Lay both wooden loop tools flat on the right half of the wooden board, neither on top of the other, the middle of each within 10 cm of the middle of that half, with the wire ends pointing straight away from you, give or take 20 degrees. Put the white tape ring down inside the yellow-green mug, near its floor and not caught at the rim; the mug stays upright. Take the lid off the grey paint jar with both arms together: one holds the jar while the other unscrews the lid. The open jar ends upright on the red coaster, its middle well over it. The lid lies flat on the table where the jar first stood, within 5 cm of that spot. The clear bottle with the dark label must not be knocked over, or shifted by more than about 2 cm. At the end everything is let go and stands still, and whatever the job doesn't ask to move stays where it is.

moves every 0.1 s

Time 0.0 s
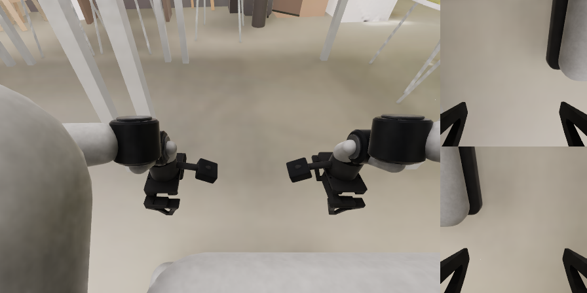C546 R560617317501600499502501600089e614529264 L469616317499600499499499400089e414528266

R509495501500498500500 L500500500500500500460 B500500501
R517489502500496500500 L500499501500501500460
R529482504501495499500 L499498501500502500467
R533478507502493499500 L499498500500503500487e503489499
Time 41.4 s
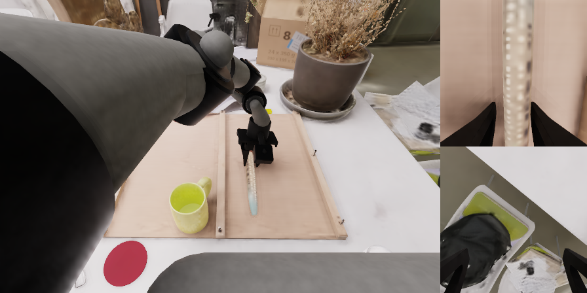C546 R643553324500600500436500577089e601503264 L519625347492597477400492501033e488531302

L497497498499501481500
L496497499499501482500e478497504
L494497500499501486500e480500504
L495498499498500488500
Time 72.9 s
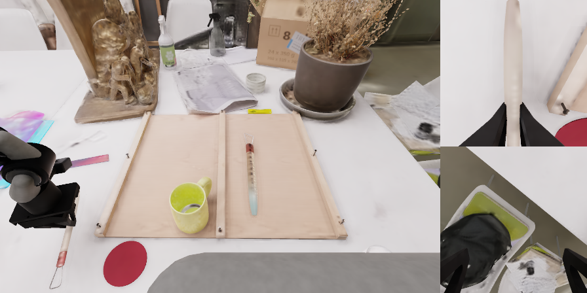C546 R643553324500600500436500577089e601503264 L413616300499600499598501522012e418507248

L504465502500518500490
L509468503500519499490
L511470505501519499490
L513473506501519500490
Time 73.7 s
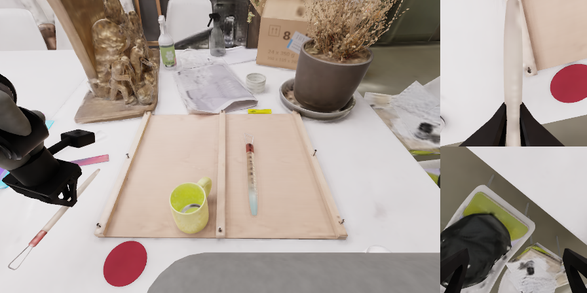C546 R643553324500600500436500577089e601503264 L423599303500600499595500468012e421501240

L527486510500520500490e500497501
L530490510500520500490e500498505
L530495507499519500490
L530500505498519500490
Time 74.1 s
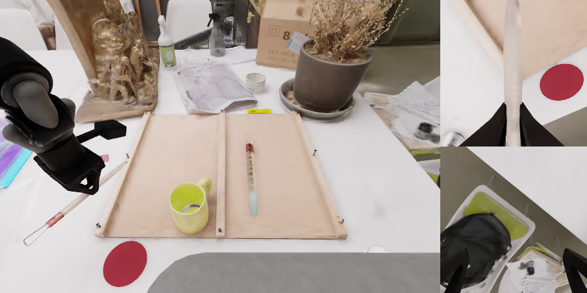C546 R643553324500600500436500577089e601503264 L434596308499600499582500443012e422500243

L534498510499520500490
L535497512500520500490
L536497512501520499490
L536496513501520499490
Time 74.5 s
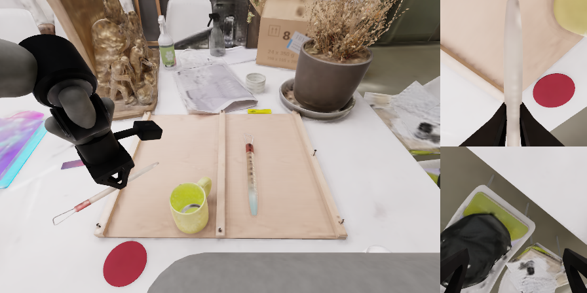C546 R643553324500600500436500577089e601503264 L447596312500600499563499423012e425498250

L535496512500520500490
L536496513500521500490
L537497512501521500490
L536497512501520500490
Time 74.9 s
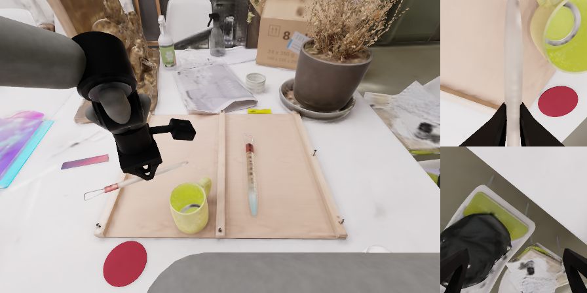C546 R643553324500600500436500577089e601503264 L459596316499600500542500409012e428496257

L536497511500520500490
L535497511500520500490
L535497511500520500490e509501520
L535497511500520500490e509502520
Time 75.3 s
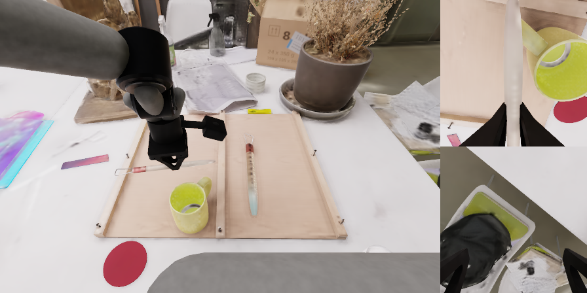C546 R643553324500600500436500577089e601503264 L474595323499600501512501401012e434496266

L535500509499520499490
L534501508499520500490
L534498512500519500490
L535497512500519500490
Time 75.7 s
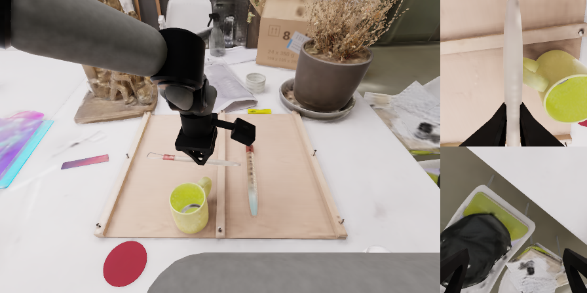C546 R643553324500600500436500577089e601503264 L488595326500600500483500401012e439496273

L534498511500520500490
L534498510500520500490
L533498511500519500490
L534498511500519500490
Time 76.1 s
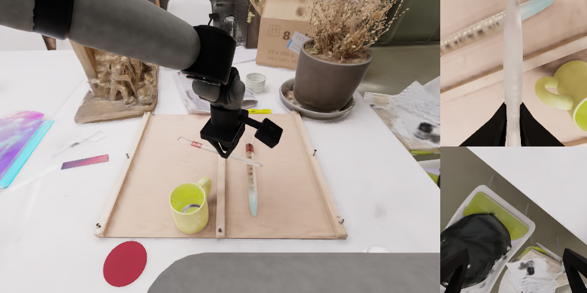C546 R643553324500600500436500577089e601503264 L501595331500600500456501410012e446498280

L534499511500520501490
L534499510500520501490
L534499509499519500490e514511518
L531502509499519500490e512513518
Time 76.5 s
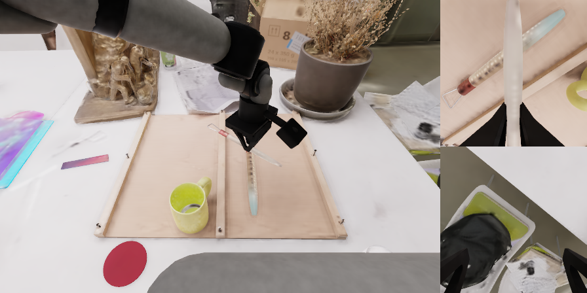C546 R643553324500600500436500577089e601503264 L515595336500600500433500426012e452501287

L527506508500519500490
L524509507500519500490
L525508506500520500490
L522512506500519500490
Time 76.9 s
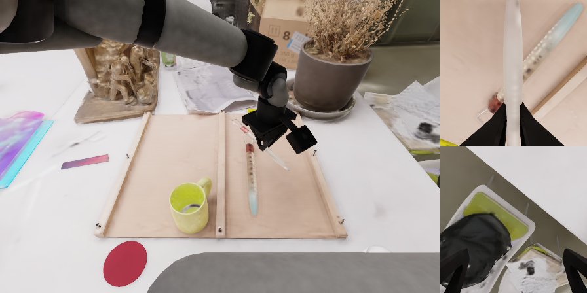C546 R643553324500600500436500577089e601503264 L524599339500600501415501448012e458507294

L519515504499519500490
L516518503499519500490
L514519503500519500490
L512523502500519500490
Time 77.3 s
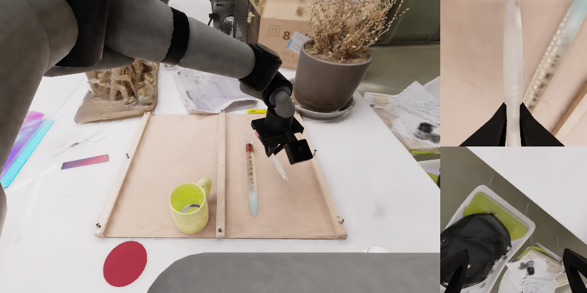C546 R643553324500600500436500577089e601503264 L529608341499600500404499474012e463514299

L511525502500519500490
L509525501500517499490
L507521499500514498490
L505517499500510498490
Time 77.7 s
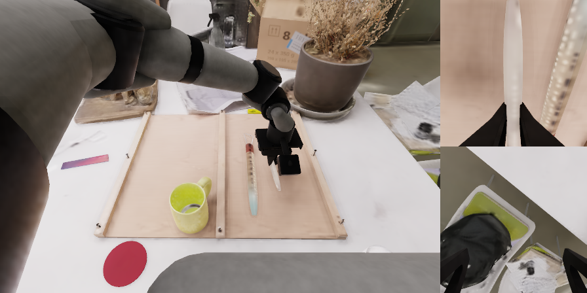C546 R643553324500600500436500577089e601503264 L532617341499600500400499495012e466521302

L502511500500506499490e501511504
L502509499500503500490e500510503
L502508500
L501507502500501500490
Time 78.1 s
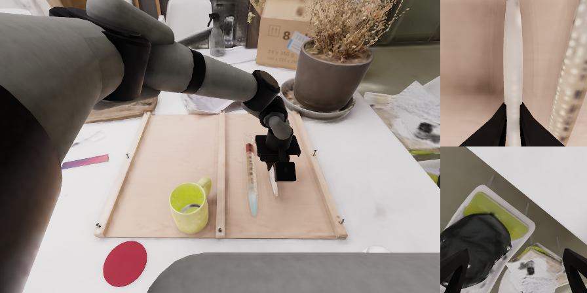C546 R643553324500600500436500577089e601503264 L532622341499600500400499500012e467526303

L502505502
L502504500
L502503500
L502503501
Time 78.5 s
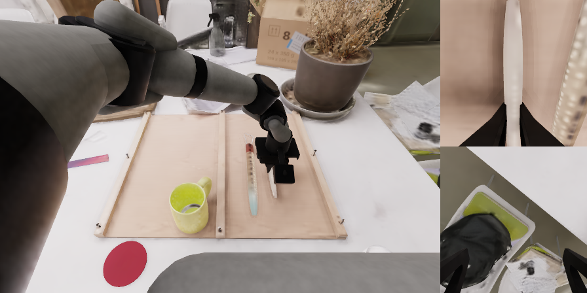C546 R643553324500600500436500577089e601503264 L532624341499600500400499501012e468528304

L502504501500501499490
L502503501
hold
L502499500
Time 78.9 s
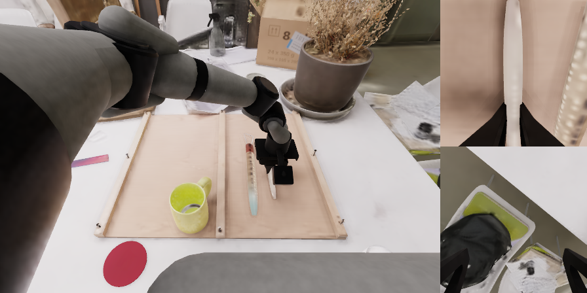C546 R643553324500600500436500577089e601503264 L532626341499600500400499502012e468529304

L502499500
L502499500
hold
hold
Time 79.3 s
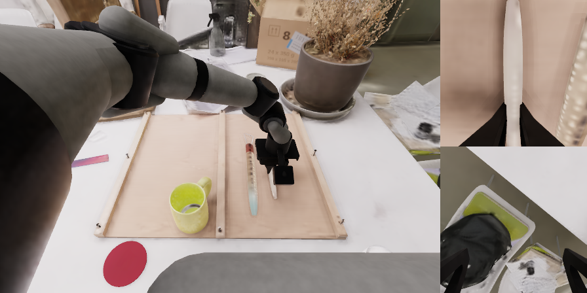C546 R643553324500600500436500577089e601503264 L532626341500600500400500502012e468529304

hold
hold
L500499500501500500524
L500499501501500500523
L498499500500500500519
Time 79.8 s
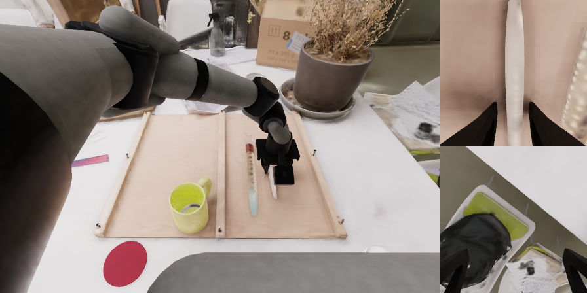C546 R643553324500600500436500577089e601503264 L533626341501600500400501502031e468529304

L498500500
hold
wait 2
R496501500500501501500 L499489500
R491503500499502502500 L499478500
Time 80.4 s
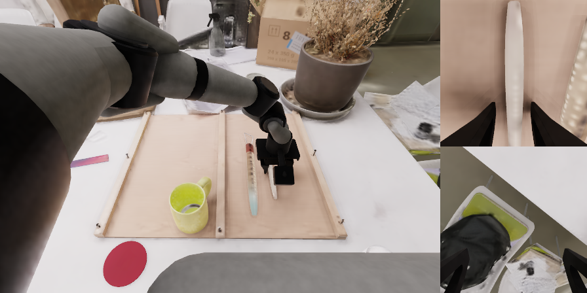C546 R642554325499600500437499577089e601503264 L533625341500600500400500503034e467527303

R487504499498503502500 L492468499500498501540
R486504499498504502500 L486464497500497500540
R488503498498504501500 L484465498501496500534
R488503498499504501500 L479468498501495500515
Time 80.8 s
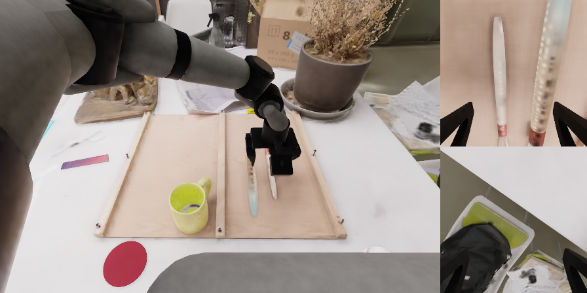C546 R635556326496600497440500580089e601501260 L527613339500600499400500500079e462518300

R488504498499503501500 L477470496501494500505
R489504497498503502500 L473471496501494500500
R493503498499503501500 L481480499501496500500
R492503498499503502500 L479482498500495500500
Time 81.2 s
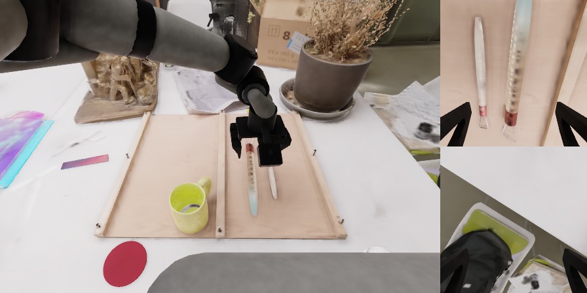C546 R631558326494600496443500583089e601499257 L519603337501600500400501494082e454510294

R489503498499503502500 L473482494500495500500
R487505498498504502500 L467480493500494501500
R491503499499503502500 L478483498501495500500
R490502500500502502500 L478488497500496500500e481494486
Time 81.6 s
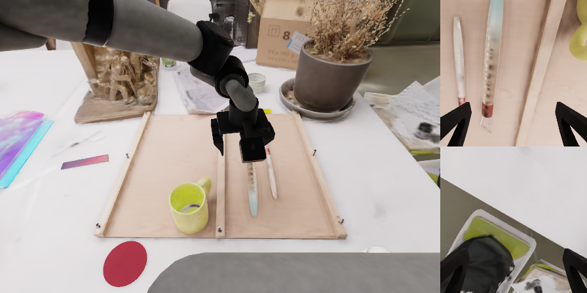C546 R627559326492600494446501584089e600499255 L509598335500600501401500487082e448505288

R488504499499503502500 L471491493499496499500e477495483
R486505499499503503500 L463491494500495499500
R491502499499503502500e495495499 L474493497501496500500
R492503498499503502500e495495499 L478494496501497499500
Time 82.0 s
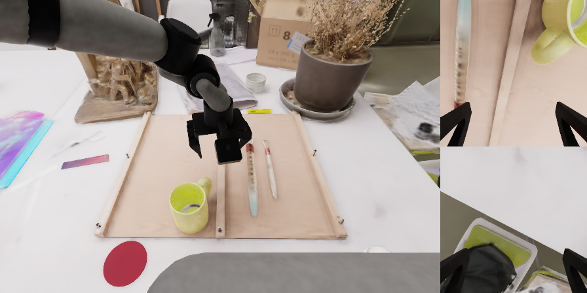C546 R622562325489599492450501587089e600498253 L496596332499600500402499481082e439503280

R488502501500503502500 L474495494500497499500
R484501504500503503500 L465497494500496499500
R489503500 L476496497501497499500
R490504499499502502500 L478496495501497499500
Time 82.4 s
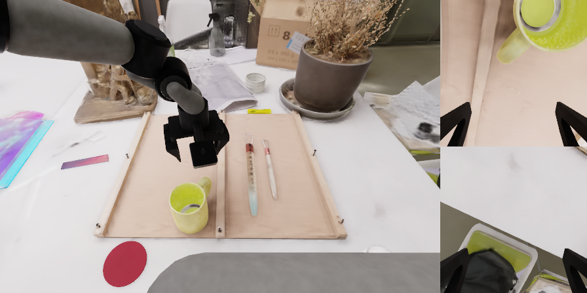C546 R618562326486599493453500588089e599497252 L484596331499600500403499476082e434501275

R487504500499503502500 L474496493500497499500
R485504501499503503500 L465497492500496499500
R490503500499502502500 L476496496501497499500
R490503500499502502500 L477496496501497499500
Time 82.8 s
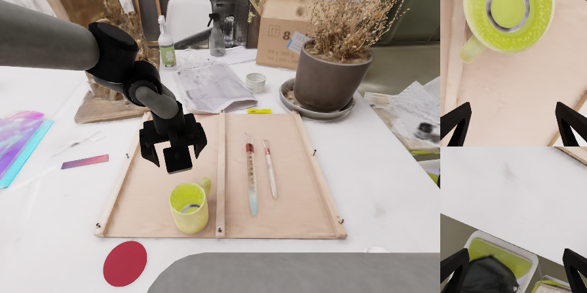C546 R613564326483598492456500590089e599496251 L472596327499600499404499471082e429500267

R487504500499502503500 L473496493501497498500
R484505501499502503500 L466497490500495499500
R489504500499502502500 L477497494500496499500
R489503500499502502500 L478496495501497499500e490502484
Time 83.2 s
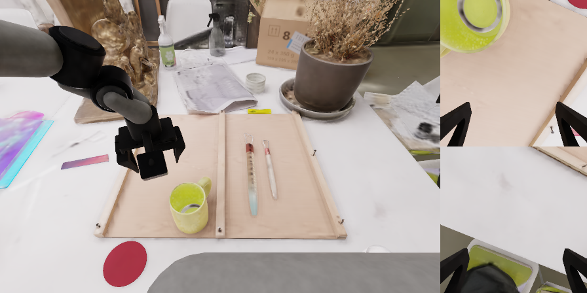C546 R609565326480597491458500591089e598496251 L461596324499600499406499466082e426500260

R487504501499503503500 L472496492501497499500e488503480
R485505501498502503500 L465497490501495499500
R489504500499501502500e504502498 L478498493500497499500
R489504500499502503500e505502497 L478498493500497499500
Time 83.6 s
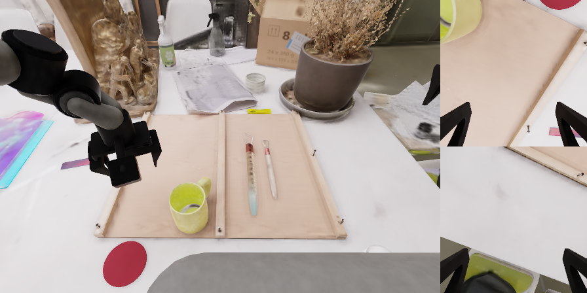C546 R603567327476597490460500592089e599496251 L450596320499600499407499462082e422501252

R487502502499502503500 L471497491501496499500
R487503502499502503500 L464498488501495499500
R488501502500501503500 L475497493501496499500
R488502502500502503500 L478496493501496499500
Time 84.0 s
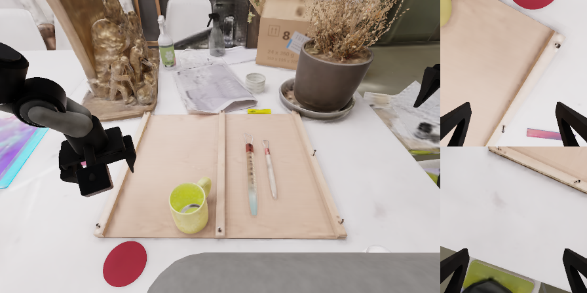C546 R599568327473596489463500593089e599496250 L439596316500600499410499457082e420502246

R485502503499502504500 L473496489500496499500
R483503503499502504500 L465497486500495500500
R488503502499501503500 L476497492501497500500
R487503502499501503500 L479497491501497499500
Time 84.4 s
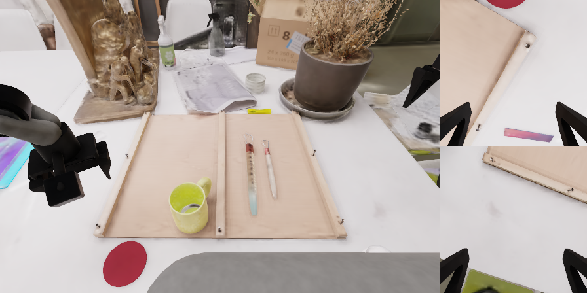C546 R595569328470595489465500594089e599496251 L428596311499600499412499453082e420502241

R485504502499501503500 L473497489501496499500
R483505503499501504500 L465497485501495499500
R488503502499501503500 L477497490501496499500
R488504501499501503500 L479498489500496499500
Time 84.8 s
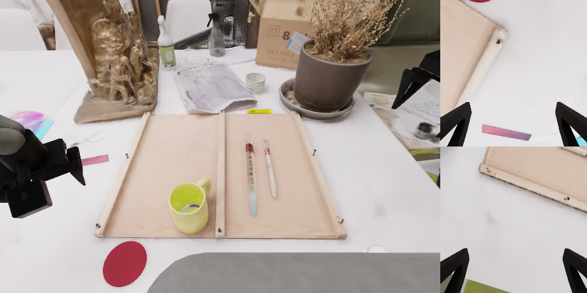C546 R590570329466593488466500594089e599496252 L417595306499600499415499448082e419503236

R485504502499502504500 L473498486500497499500
R483505502499502504500 L466498484501495500500
R488504501 L477498489501496500500
R488504502499501503500 L480499489500497499500
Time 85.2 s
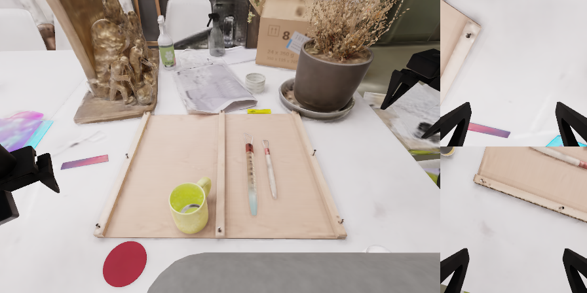C546 R585571330462592488468499595089e599497253 L406595301499600500417499444082e419504232

R486504502498501504500 L474499485500497498500
R483505502498501504500 L468498483500495499500
R487503502499501503500e503503502 L478497489501496499500
R487502503499501503500e503503502 L480498492501497499500
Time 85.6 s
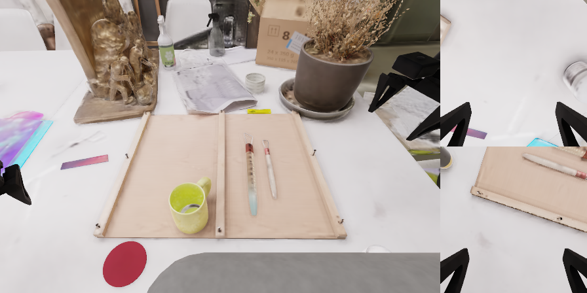C546 R580573330458590486469500595089e599497254 L395596295500600499420499440082e418505231

R486502503499500504500 L474499490501496499500
R486503503499501504500 L466500485501495500500
R487500504500501503500 L479499490501497500500
R486498505501501503500 L480500491500497499500
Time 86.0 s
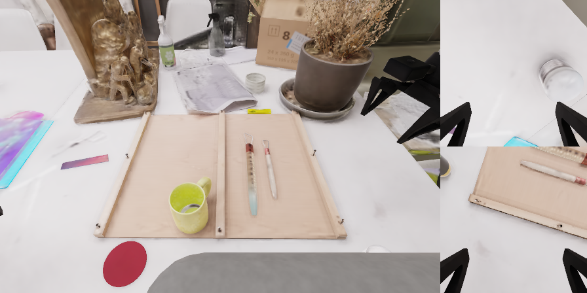C546 R577575330455588485471501596089e599498256 L384597289499600499423499436082e418505232

R483499506501500504500 L475501491501497499500
R482500506500500505500 L470502488500496500500
R485500505500500504500 L480502493500497499500
R488499504 L484501497501498499500
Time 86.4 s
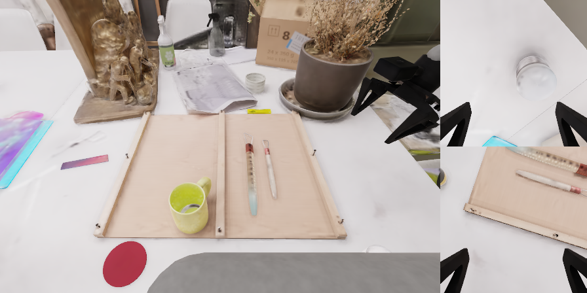C546 R573576332451586485471501596089e599499257 L374598284499600499427499432082e417506235

R490497504500500502500 L487501498501498499500
R491497504 L488501498
R493497503 L491501501
R494497503 L493500503501499500500
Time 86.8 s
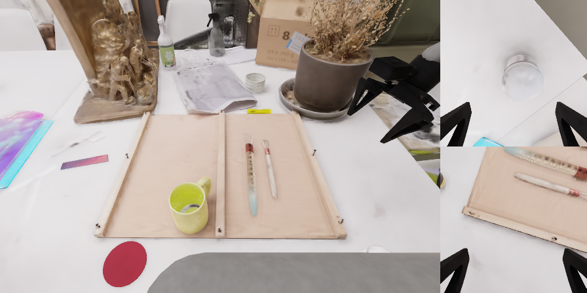C546 R571577332451586484471501596089e599499258 L369600282500600498428499431082e416507238

R494497503501500502500 L494499503
R493497503 L495498503
R493497503 L495499503
R493497503 L495499504502499500500
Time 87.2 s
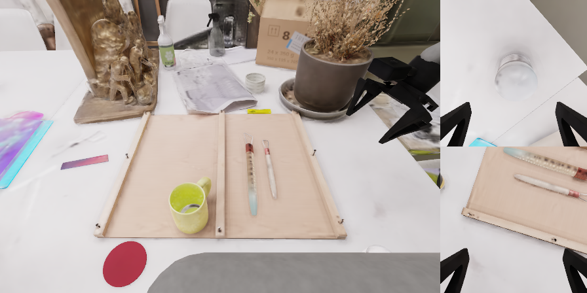C546 R570577332450585484471501596089e599499258 L367600281500600498429498430082e416508239

R494496503 L494499504
R494496503500500502500 L496498505
R494497503 L498498506
R495497503 L499497507
